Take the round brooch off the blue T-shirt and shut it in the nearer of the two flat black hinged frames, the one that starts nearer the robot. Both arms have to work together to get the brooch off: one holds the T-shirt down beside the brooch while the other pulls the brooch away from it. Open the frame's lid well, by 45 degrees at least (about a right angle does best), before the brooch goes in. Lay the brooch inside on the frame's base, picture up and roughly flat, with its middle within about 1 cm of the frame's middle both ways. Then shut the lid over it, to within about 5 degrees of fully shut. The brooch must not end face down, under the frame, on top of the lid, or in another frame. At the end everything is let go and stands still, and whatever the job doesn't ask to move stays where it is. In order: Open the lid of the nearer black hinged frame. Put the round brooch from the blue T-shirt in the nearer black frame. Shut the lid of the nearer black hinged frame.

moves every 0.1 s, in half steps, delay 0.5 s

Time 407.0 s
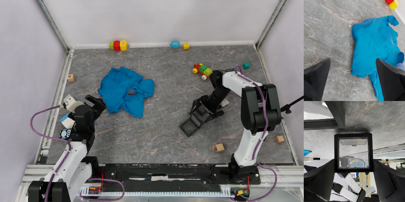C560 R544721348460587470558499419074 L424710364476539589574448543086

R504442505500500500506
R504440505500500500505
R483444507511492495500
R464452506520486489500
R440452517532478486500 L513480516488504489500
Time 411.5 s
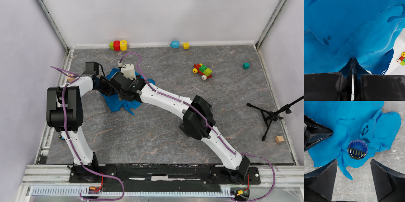C560 R466712382487571569598500519064 L448728393533584542552446567000

R493498507509502501500 L490514483491498503500
R497494505506502502500 L490514483491498503500
R499496504 L491514482491498503500
L491514482491498503500
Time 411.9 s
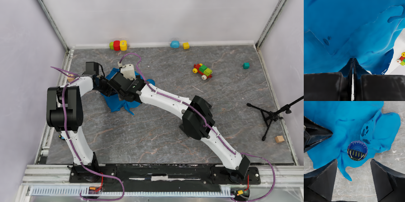C560 R466712383488570571598499518064 L448728393533584542552446567000

L491514482489498505500
L490514483489498505500
L490514483491498503500
R509508508 L491514482491498503500
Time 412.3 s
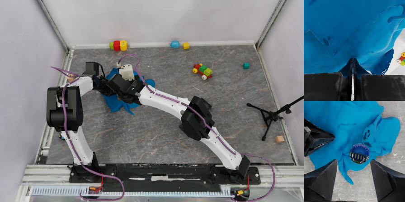C560 R465711384488566574598499517064 L448728393533584542552446567000

R514512515 L491514482491498503500
R518514520 L490514483489498505500
R512504521 L490514483491498503500
R505496521501500506494 L491514482491498503500
R502492521500500507494 L491514482489498505500
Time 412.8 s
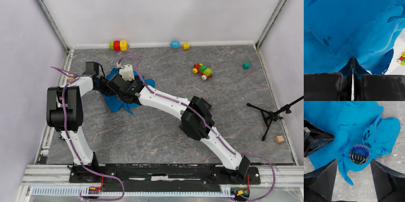C560 R465712384488566574598498517064 L448728393533584542552446567000

R502498518500500507495 L491514482489498505500
R501506516 L490514483491498503500
R501512516 L490514483491498503500
R501510516 L491514482489498505500
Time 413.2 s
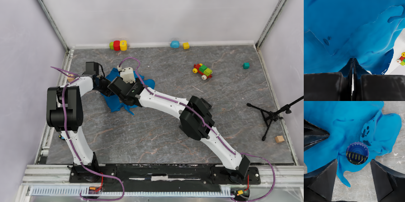C560 R466717384489567574598495518063 L448728393533584542552446567000

R501506513 L491514482489498505500
R502508511 L490514483491498503500
R503506509 L490514483491498503500
R503506509 L491514482489498505500
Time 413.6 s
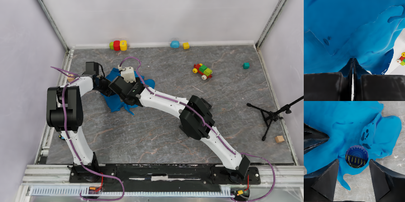C560 R466717385489566574598496518058 L448728393533584542552446567000

R503506509 L491514482489498505500
R503506509 L490514483491498503500
R503504509 L491514482491498503500
R501504506 L491514482491498503500
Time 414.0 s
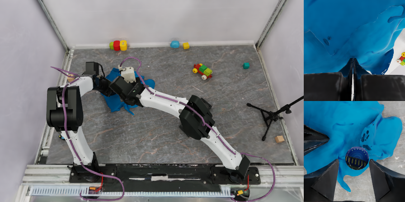C560 R466717385488565575598497518058 L448728393533584542552446567000

L491514482489498505500
R495502497 L491514482489498505500
R495502497 L490514483489498505500
R497500498 L490514483491498503500
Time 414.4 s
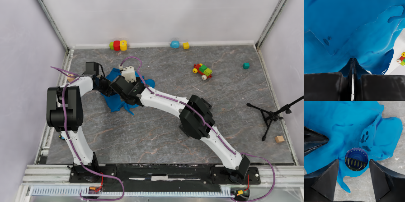C560 R466718386488566575598498518058 L448728393533584542552446567000

L491514482491498503500
R498500499500500500460 L491514482491498503500
R498500499500500500460 L491514482489498505500
R500500500500500500460 L490514483489498505500
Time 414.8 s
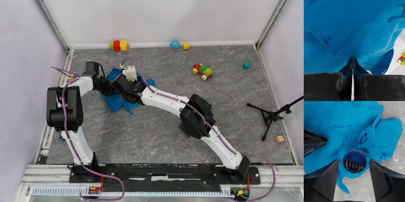C560 R467718387487566574598499518058 L448728393533584542552446567000

R497500500500500500460 L491514482489498505500
R497500500500500500460 L491514482489498505500
R497500500500500500460 L491514482489498505500
R499490502 L491514482489498505500
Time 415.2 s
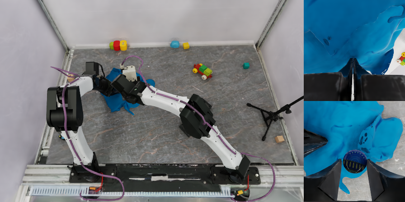C560 R467718387488566574598499518045 L448728393533584542552446567000

R499480502 L491514482489498505500
R499466502 L491514482489498505500
R499452502 L491514482489498505500
R499438502 L491514482489498505500
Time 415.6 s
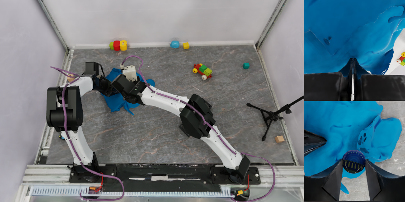C560 R467718387488566574598498518042 L448728393533584542552446567000

R499422502 L491514482489498505500
R499414502504500505490 L491514482489498505500
R499412502505502506490 L491514482489498505500
R507444497 L491514482489498505500
R512468494 L491514482489498505500
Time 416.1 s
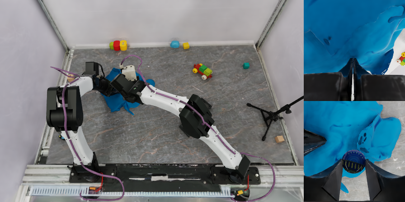C560 R467718387489568573598497518042 L448728393533584542552446567000

R513484495 L491514482489498505500
R512484496 L491514482489498505500
R509482497 L491514482489498505500
R507482497 L491514482489498505500
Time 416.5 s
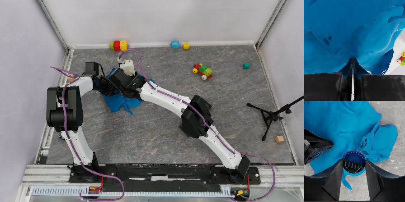C560 R465709388487566574598500518042 L448728393533584542552446567000

R506482499 L491514482489498505500
R504480501 L491514482489498505500
R503482502 L491514482489498505500
R502484501 L491514482489498505500
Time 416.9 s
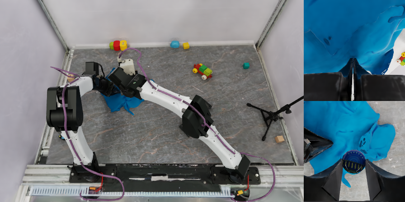C560 R466708388487567573598498518042 L448728393533584542552446567000

R502484501 L491514482489498505500
R502484501 L491514482489498505500
R502486501 L491514482489498505500
R502486501 L491514482489498505500
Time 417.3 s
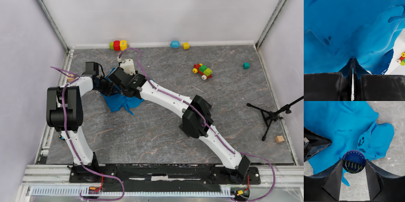C560 R467708387488567573598497518042 L448728393533584542552446567000

R502486501 L491514482489498505500
R500488500 L491514482489498505500
R500488500 L491514482489498505500
R500488500 L491514482489498505500
R500492500 L493514483489498505500
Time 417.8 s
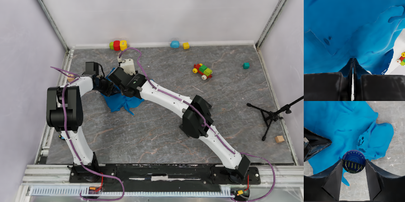C560 R467708387488567573598497518042 L448728393533584542552446567000

L491514482489498505500
L491514482489498505500
R500508500 L491514482489498505500
R500508500 L493514483489498505500
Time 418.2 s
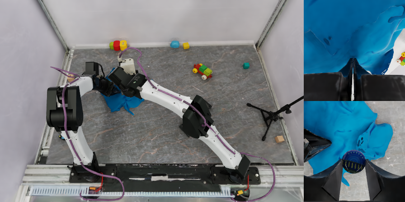C560 R467707387489567573598498517042 L448728393533584542552446567000

R500508500 L491514482489498505500
R498508499 L491514482489498505500
R500508500 L491514482489498505500
R500508500 L493514483489498505500
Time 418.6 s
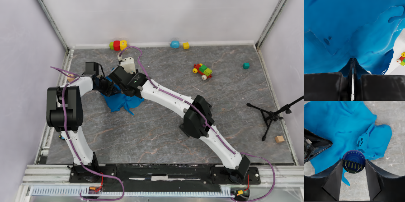C560 R467705388488566574598498517042 L448728393533584542552446567000

R500508500 L491514482489498505500
R524506483498508499490 L493506485489498505500
R550502464498518499490 L495496489489498505500
R571494450500526500490 L496486492489498505500
R550472464504522505490 L496486492491498506500
R543466462509524508490 L496468492492498504500
R547476457507526507490 L497450493495500504500
R567500442502530501490 L497430493
R551502455501524498490 L501430498
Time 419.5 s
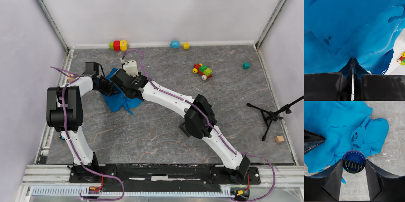C560 R472709385493569572599495513042 L448728393533584542552446567000

R555500456501524498490 L503404507507502497500
R563502451500526497490 L506378516513502495500
R582510438499530494490 L507354522520504492500
R564504450499524494490 L509360526523504492500
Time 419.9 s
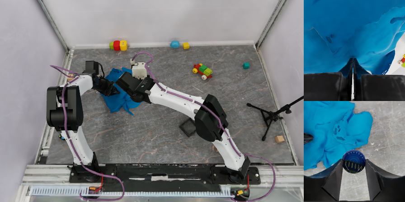C560 R481704379500567575600499501042 L447728391531588537552452570000

R565504448499526494490 L494368515523504492537
R570508449500528493490 L481380503520504492537
R588520437497532491490 L469380495518504491532
R571516447498524489490 L481388503521506490500
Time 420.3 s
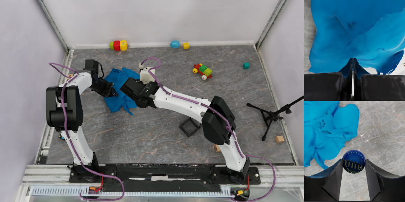C560 R489704373508566575599500489042 L445726388527592529553460575000

R573514448500524490490 L479390502524508490540
R575514448501526491490 L477398498524510490540
R591522436498530489490 L464402492522510489538
R571516450498524489490 L474406499524508490511
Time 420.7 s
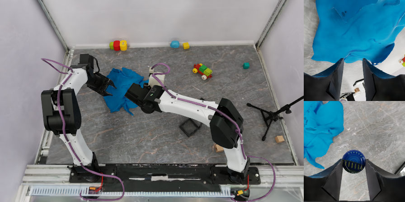C560 R498704366516566573597502477042 L441718387526592530552461576036

R571516450500524490490 L496410509526510491507
R578520447500526490490 L519414518527510489500
R588524440498528486490 L526416523527510489500
R574516449498522486490 L526418525527508489500
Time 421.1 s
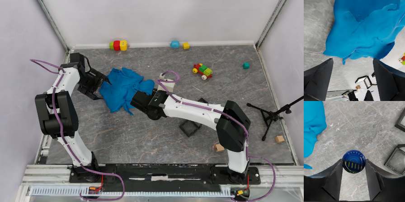C560 R507705359525567570594502465042 L434714384525592529552461576077

R564514457499520487490 L523418526527508489500
R560516459498518486490 L523424523526508491500
R560516459496516485490 L519446515519506494500
R555512463496514485490 L515476506508504496500
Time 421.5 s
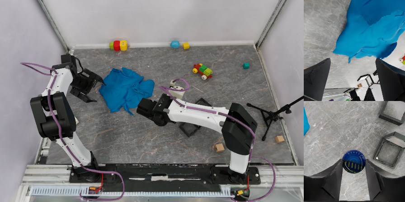C560 R516708353532567567588504454042 L428712382526592529551462577085

R550510467496510485490 L509502501
R543510469495508487490 L502512501
R541510470493506485490 L497512500
R538510470493506485490 L496512502
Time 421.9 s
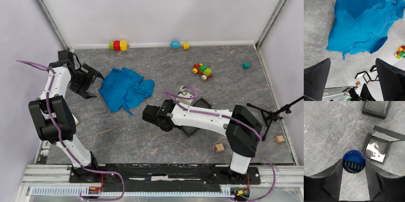C560 R523710348539567564583505444042 L430704384529588537552453572085

R538510470491506484490 L496512502
R539510469491504484490 L496510502
R535508471490502483490 L496508502
R531508473490502483490 L496504502
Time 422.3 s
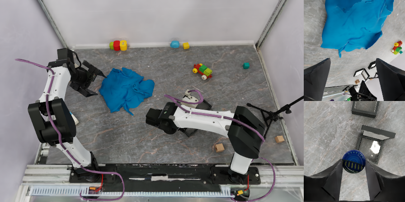C560 R527711345542566562579506439042 L432701385531587539552450569085

R525506478490500483490
R523506477490500483490
R522506479490498483490
R522506479490498483490
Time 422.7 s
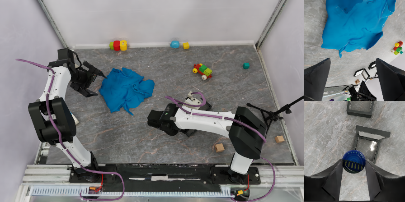C560 R529712344544566561577507437042 L432702385531587538552451570085

R521508480490498483490
R519508484490500486490
R515508489492500490490
R509508494495500494490
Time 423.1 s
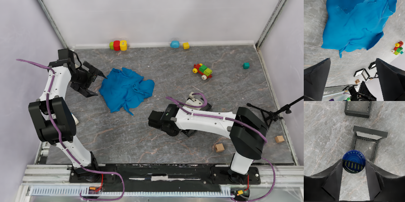C560 R530711343545566561577507436042 L432702385531587538552451570085

R502508497
R500506500
R500506500
hold
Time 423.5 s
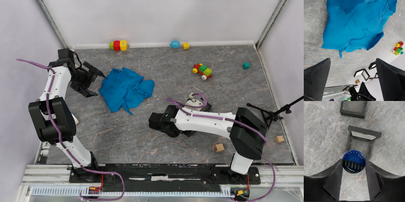C560 R532711342547565560577502437042 L432702385531587538552451570085

hold
hold
R496500502
R496500502
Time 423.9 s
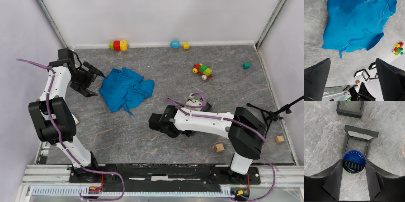C560 R533712341549565558577499437042 L432702385531587538552451570085

hold
R496498502
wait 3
R507526507500498500490
R514546512500496500490
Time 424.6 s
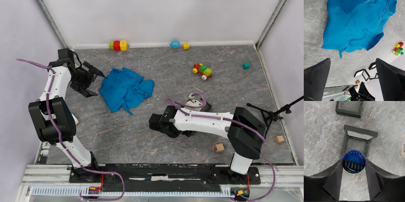C560 R533712341549565558577498437042 L432702385531587538552451570085

R515548513
R510544517
R504536522504498505490
R507536522
R506526519
R503520519
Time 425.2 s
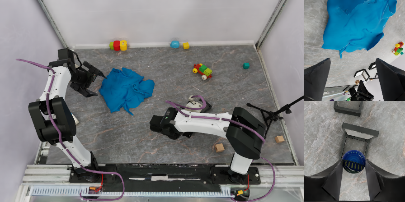C560 R534717340549565558578497438042 L432702385531587538552451570085

R503520517
R510522514
R510522514
R510514514
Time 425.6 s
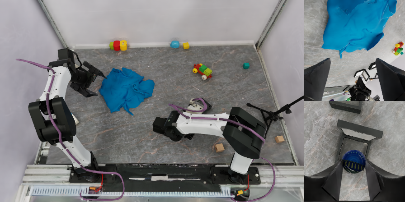C560 R535723341547566558579498439042 L432702385531587538552451570085

R510514514
R510514514
R511512512
R511508512
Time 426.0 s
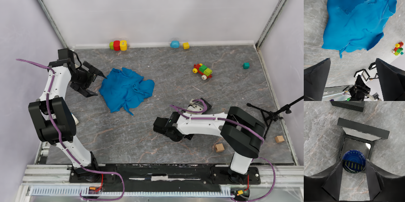C560 R535726342546567559580499439042 L432702385531587538552451570085

R509502511
R509500511503500495514
R510500510503500495506
R510500510503500495505
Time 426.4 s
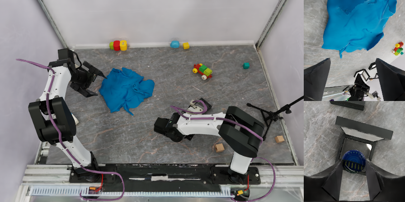C560 R535728342545567559580499439042 L432702385531587538552451570085

R510500510
R509500508
R505500506
hold
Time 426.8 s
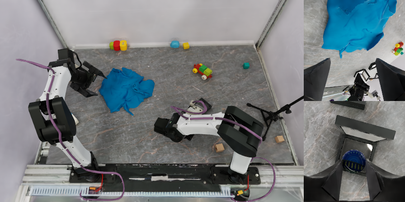C560 R535729342545567559580500440045 L432702385531587538552451570085

hold
hold
hold
hold
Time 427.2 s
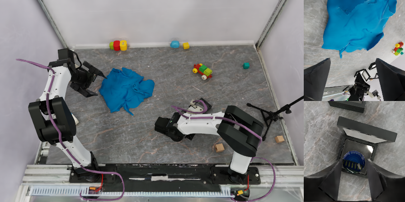C560 R536729343546566560579499439047 L432702385531587538552451570085

R500502500
R500504500
R500504500500500500460
R498504499499500502460
R498502499499500502460
R500502497499500502460
R500502497499500502460
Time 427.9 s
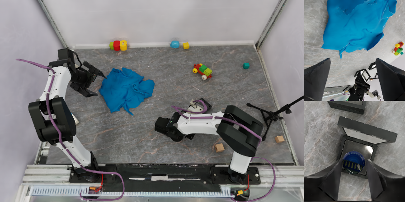C560 R537729344547565560580499440047 L431702385531587538552451570085

R500500500500500500490
hold
hold
hold
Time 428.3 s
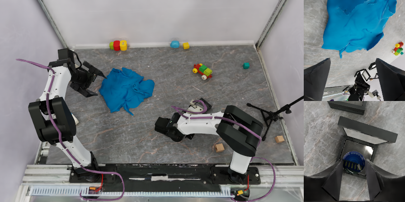C560 R537729344547564561580499440042 L431702385531587538552451570085

R500494500
R500488500
R503484502
R507478505
R511478505
R513478506
R508478503
R503478502
R499480502
R499482502
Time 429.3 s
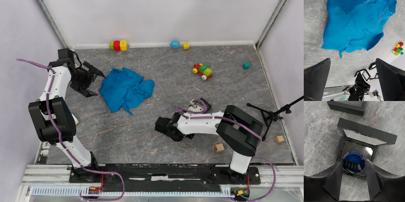C560 R537729344547564560580498440042 L431702385531587538552451570085

R499482502
R499482502
R499484502
R500488500
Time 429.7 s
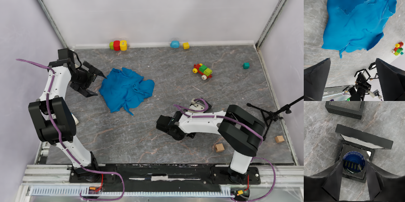C560 R539729345548564560580497440042 L431702385531587538552451570085

R503494500
hold
hold
hold
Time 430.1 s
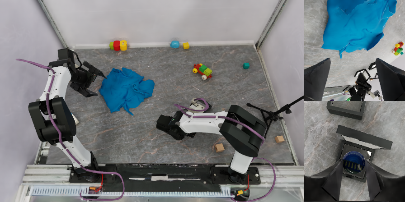C560 R538727345547564560580498440042 L431702385531587538552451570085

hold
hold
R497504500
R496508502
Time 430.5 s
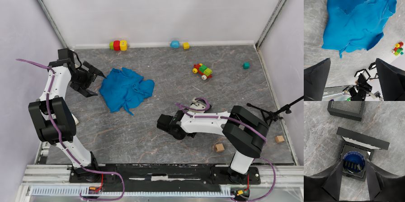C560 R539726345547564560580498440042 L431702385531587538552451570085

R496514502
R496518502
R496518502
R497518500
R500516500500500500514
R501516498500500497505
R501516498500500497505
R501516498
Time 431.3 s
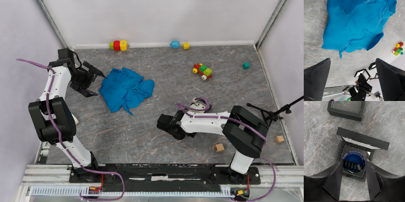C560 R539726345547564561580499440042 L431702385531587538552451570085

R501516498
R501512498
R500506500
hold
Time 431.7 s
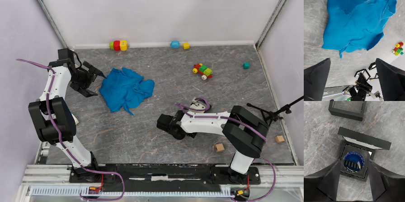C560 R538727345546565561580500440049 L431702385531587538552451570085

hold
hold
hold
R497482498
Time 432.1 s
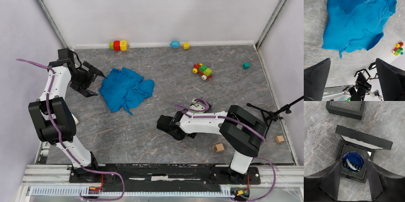C560 R539728345547564560580498440047 L431702385531587538552451570085

R493464495
R485426490
R475388487
R477374491500504507500
R493376493496510512500
R522408496487524515500
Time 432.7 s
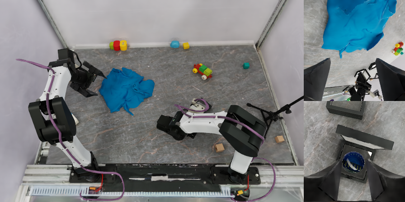C560 R539729345547564560580498440047 L431702385531587538552451570085

R536438501476534520500
R544462506469540527500
R544472506467542530500
R544478511471534531500
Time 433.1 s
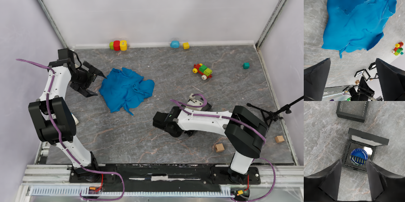C560 R535717345547564561580499439047 L431702385531587538552451570085

R543480518477524530500
R547490523484512523500
R546500532489502519500
R522514520494494515500
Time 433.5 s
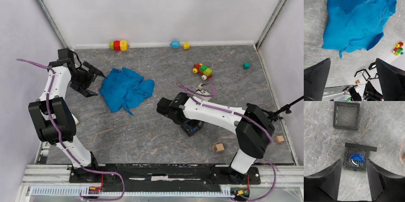C560 R541709348552571548569499427047 L431702385531587538552451570085

R503528507496492512500
R482534497496490512500
R473534496501492513500
R472536498501494513500
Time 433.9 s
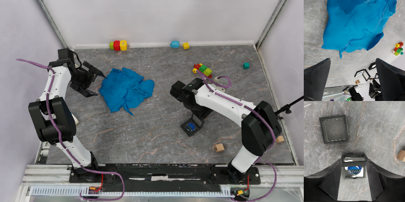C560 R551709353552579532556497417047 L431702385531587538552451570085

R471538497499494512500
R462524491499494512500
R456512486498494510500
R452506479498496510500
